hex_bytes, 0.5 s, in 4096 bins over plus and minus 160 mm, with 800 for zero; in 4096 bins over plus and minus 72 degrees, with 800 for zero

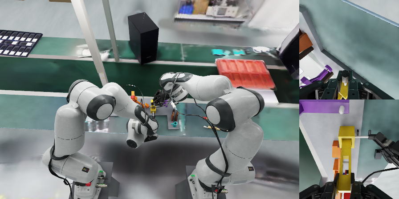R 49 1031 620, -62 78 0, 2 1 -100, 24. L 55 1146 535, 39 58 72, -82 58 -3, 15. Camera 1185, 2 85 53, 100 -2 0

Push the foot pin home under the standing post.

7FC8077FF800800800FEA800800800800800800FFB
